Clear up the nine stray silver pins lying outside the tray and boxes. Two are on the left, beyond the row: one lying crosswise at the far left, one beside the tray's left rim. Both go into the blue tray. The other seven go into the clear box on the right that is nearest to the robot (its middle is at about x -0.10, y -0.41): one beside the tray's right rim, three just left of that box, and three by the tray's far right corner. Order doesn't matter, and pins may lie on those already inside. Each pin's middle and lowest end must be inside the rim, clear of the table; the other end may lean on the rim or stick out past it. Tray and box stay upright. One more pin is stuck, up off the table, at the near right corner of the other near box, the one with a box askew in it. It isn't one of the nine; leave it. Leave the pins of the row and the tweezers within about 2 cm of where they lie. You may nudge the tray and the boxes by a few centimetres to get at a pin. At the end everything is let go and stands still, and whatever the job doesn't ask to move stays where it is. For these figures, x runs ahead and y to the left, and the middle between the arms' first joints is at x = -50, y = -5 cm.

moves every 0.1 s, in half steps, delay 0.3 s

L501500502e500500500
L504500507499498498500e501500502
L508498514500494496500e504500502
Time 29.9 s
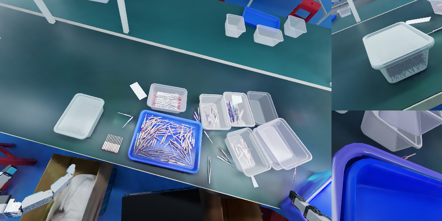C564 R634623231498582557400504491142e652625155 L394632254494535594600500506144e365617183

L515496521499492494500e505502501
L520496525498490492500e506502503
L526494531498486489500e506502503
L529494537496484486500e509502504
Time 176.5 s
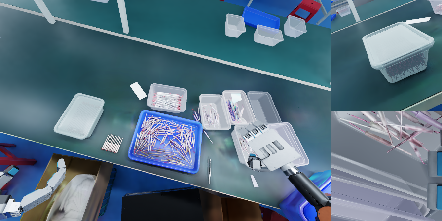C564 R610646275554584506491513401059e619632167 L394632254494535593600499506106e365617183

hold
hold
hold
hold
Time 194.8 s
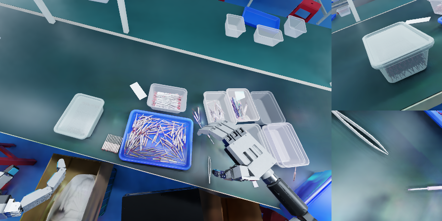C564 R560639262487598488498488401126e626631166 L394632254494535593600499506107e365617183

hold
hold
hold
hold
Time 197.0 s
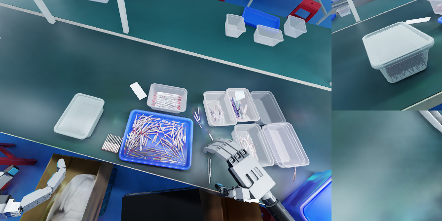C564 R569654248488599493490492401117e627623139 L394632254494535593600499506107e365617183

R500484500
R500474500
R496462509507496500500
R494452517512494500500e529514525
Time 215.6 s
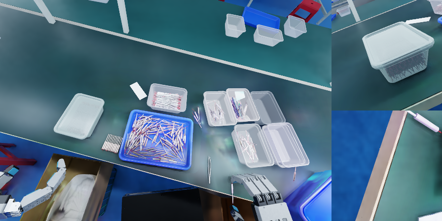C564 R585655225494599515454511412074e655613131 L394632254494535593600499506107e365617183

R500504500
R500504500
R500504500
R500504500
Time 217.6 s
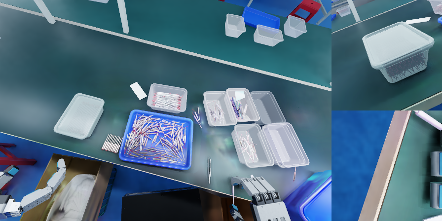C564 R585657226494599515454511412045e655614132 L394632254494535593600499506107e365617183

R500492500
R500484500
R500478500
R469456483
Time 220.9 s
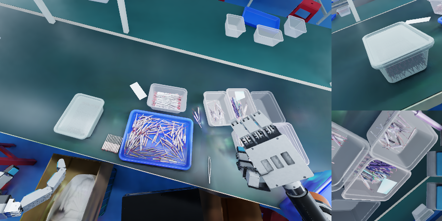C564 R578613279538578549506551414048e623631167 L394632254494535593600499506107e365617183

R502498503e499500503
hold
hold
hold
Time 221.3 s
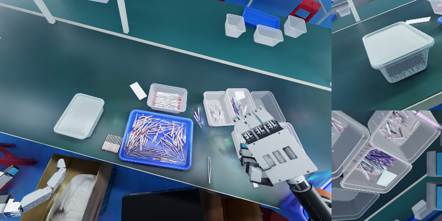C564 R580612280540578549507551414048e621632170 L394632254494535593600499506107e365617183

hold
R518518503495504499500e496500498
R565568508477514493500e491500496
R613620503459522489500e484500496
R631642483449526493500e478500494
R613634463450524497500e479500496
R571588467465516500500e486500499
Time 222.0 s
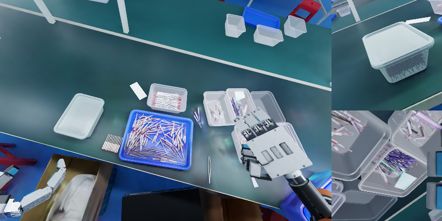C564 R597631280548584526498530405048e619632169 L394632254494535593600499506107e365617183

R527534486487506501500e494500501
R505506497
hold
hold
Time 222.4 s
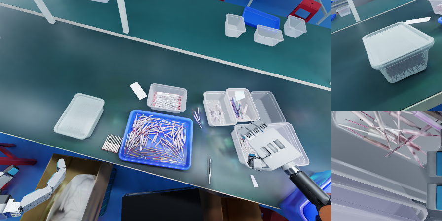C564 R609646275550586504489510401048e617632168 L394632254494535593600499506107e365617183

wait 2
R500500500500500500521
R500500500500500500521
R500500500500500500507e523504500
Re523504500
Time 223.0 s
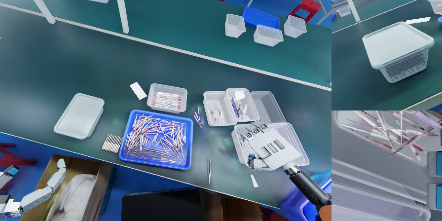C564 R609646275550586504489510401056e617632168 L394632254494535593600499506107e365617183

hold
hold
hold
hold
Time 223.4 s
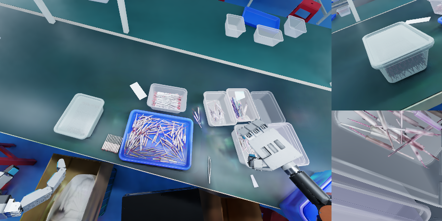C564 R609646275550586504489510401062e619632168 L394632254494535593600499506107e365617183

hold
hold
hold
R485480509507496500500e503500501
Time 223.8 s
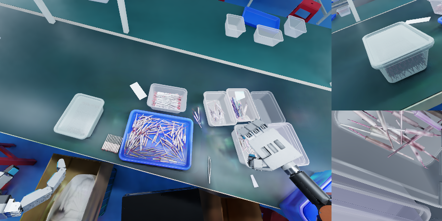C564 R609646275550586504489510401062e619632168 L394632254494535593600499506107e365617183

R442430527528488500500e505500504
R394378537546478503500e508498505
R370356524552474506500e509498507
R381366503547476509500e508498505
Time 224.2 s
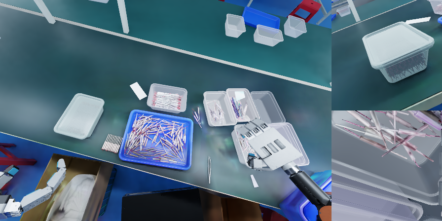C564 R604639278550586514493520402062e620632169 L394632254494535593600499506107e365617183

R419412490528484509500e504498502
R468468493509494504500e501500502
R493494500
R500500500
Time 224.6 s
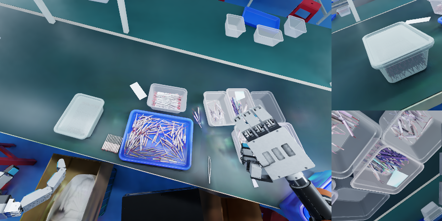C564 R580612280540578548506550414062e621632170 L394632254494535593600499506107e365617183

hold
hold
hold
hold
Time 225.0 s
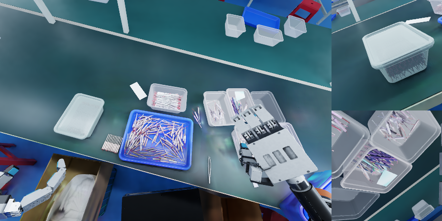C564 R580612280540578549507550414062e621631170 L394632254494535593600499506107e365617183

R493508504498498501500e501500506
R479526515490494499500e496500525
R461546528482488497500e489500553
R448560538475484496500e488496574
R438568541466482497500e484490591
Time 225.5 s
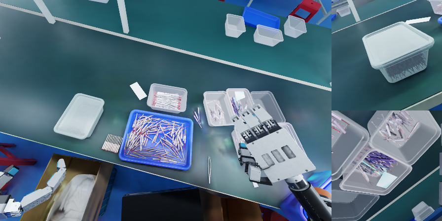C564 R576617282538580546510545412062e620631176 L394632254494535593600499506107e365617183

R436564538463480496500e481480602
R438556532460478496500e481472605
R444546524459480494500e481462605
R453532514461482493500e483456596
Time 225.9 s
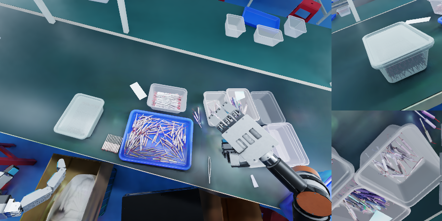C564 R565630289535588531522524406063e618629191 L394632254494535593600499506107e365617183

R463518504464484494500e485454585
R473506497469486495500e488458570
R482500497478490494500e490464550
R490498499486496496500e492478530
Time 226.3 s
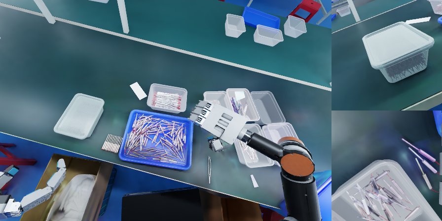C564 R554639291537593507536493407063e614621210 L394632254494535593600499506107e365617183

R496498500e497492511
R500498500
hold
hold
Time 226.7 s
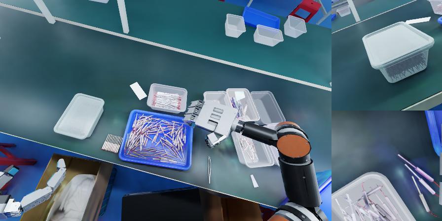C564 R552639290539592498540482410063e613616218 L394632254494535593600499506107e365617183

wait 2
R519490512498496501525
R538482524496494500525
R549486531494494501532
R550494533494494501522e555474542
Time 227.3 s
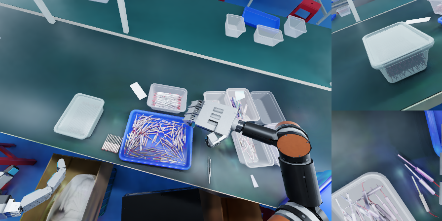C564 R553638291539592499541481411075e615614220 L394632254494535593600499506107e365617183

R552502532493494500529e557472538
R558508531493492500521
R551510528492492502520
R550516526491492501512
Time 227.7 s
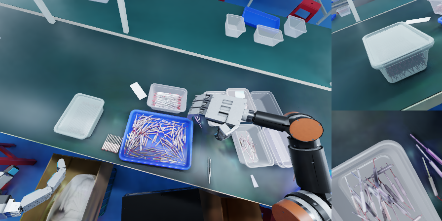C564 R565637298539592496547477415120e623609229 L394632254494535593600499506107e365617183

R541528518493492500506
R529538510494494501500
R515524502
R504506500
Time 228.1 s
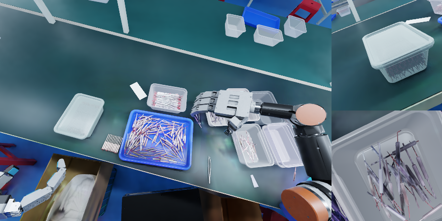C564 R574642303539592494552473419135e628605233 L394632254494535593600499506107e365617183

hold
hold
R500502500
R500504500
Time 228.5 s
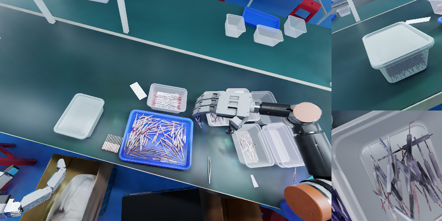C564 R576644303538592493553472420135e629604234 L394632254494535593600499506107e365617183

R500504500
R500504500
R500504500
R500504500
R500504500
R500504500
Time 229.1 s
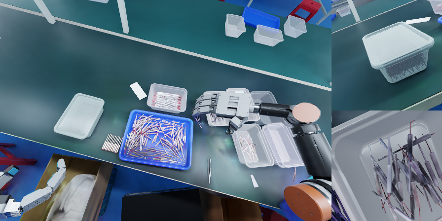C564 R576645303538592493553472420135e629604234 L394632254494535593600499506107e365617183

R500504500
R499504498
R499504498
R500504500e512498500
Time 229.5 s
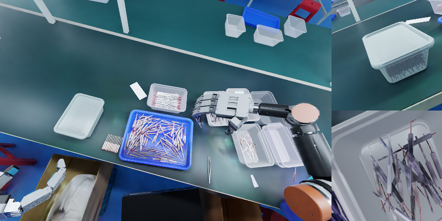C564 R576646303538592493553472420135e630604234 L394632254494535593600499506107e365617183

R500504500e513498499
R503508501
R500500500
R500500500
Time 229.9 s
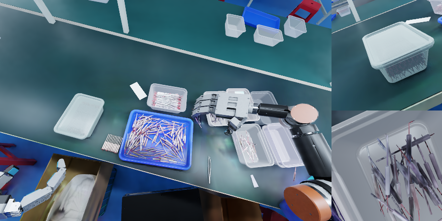C564 R576646303538592493553472420136e630604233 L394632254494535593600499506107e365617183

R500500500
R500498500
R502496499
hold
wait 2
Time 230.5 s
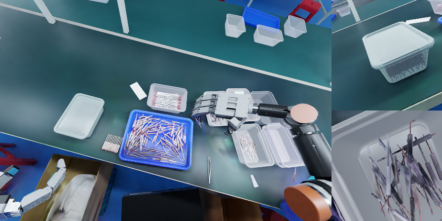C564 R576646303538592493553472420135e631604234 L394632254494535593600499506107e365617183

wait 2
R502502499
R503502498498498497500
R506500494499496494500
R507494489498494492500
R510492485495494491500
R512490481496492489500
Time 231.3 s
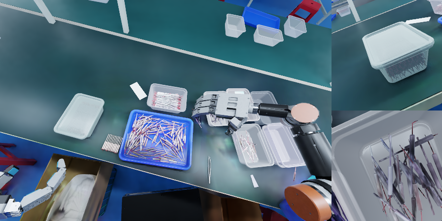C564 R576645303540591493553470421136e631603234 L394632254494535593600499506107e365617183

R514490476497492490500
R511492479498492492500
R511494479498492492500
R511494475498492492500
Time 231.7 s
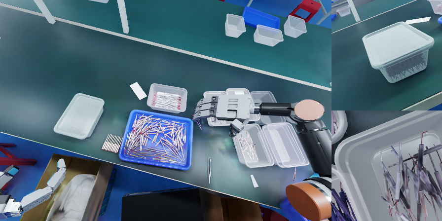C564 R579643298547588492555464425139e631601235 L394632254494535593600499506107e365617183

R509496476499494494500
R507498477500494496500
R508498474500494496500e516504495
R508498474499494494500e516502495
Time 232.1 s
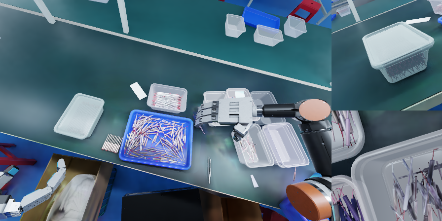C564 R581642294552585494557460429139e633601235 L394632254494535593600499506107e365617183

R512500477500494496500
R509498476499494498500
R507498477498494497500
R504500484
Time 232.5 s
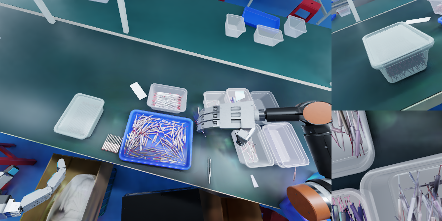C564 R582641288555584496560458432139e635603234 L394632254494535593600499506107e365617183

R505500485499498498500
R506500483499496498500
R506500483
R505500485499498498500
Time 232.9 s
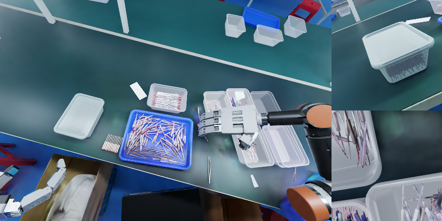C564 R583640284556583498561456434139e636604233 L394632254494535593600499506107e365617183

R506500487
R504500491501498497500
R504500491
R504500491
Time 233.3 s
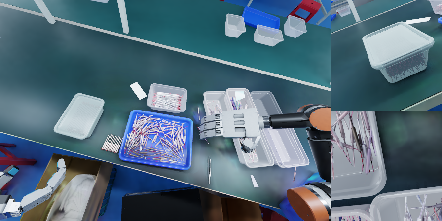C564 R585640281557582498562456435139e637605232 L394632254494535593600499506107e365617183

R504500491500498500500
R504500491
R505500492
R503500494500498500500
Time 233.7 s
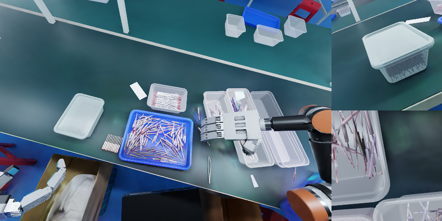C564 R585640279558582499562456435139e637606231 L394632254494535593600499506107e365617183

R501500495
R502500496
R504502495
R501502495
